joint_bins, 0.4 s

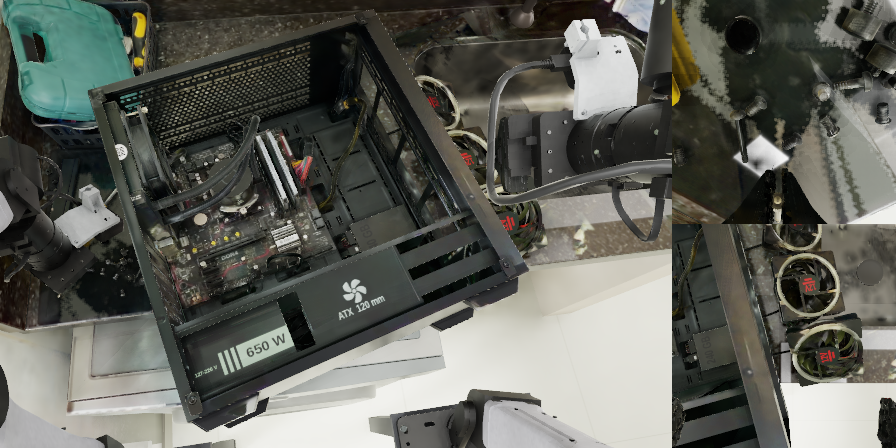R joints -13 76 100 -85 -5 -11, 271 -273 317, 48 -1 -88, -1 -100 0, 94. L joints 13 107 66 -52 -5 56, 297 314 19, -6 7 -100, -69 -72 -1, 7. Camera 54 -1 725, 37 -11 -92, -14 -99 7

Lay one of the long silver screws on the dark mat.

128 128 128 128 128 128 255 127 128 127 129 127 127 56
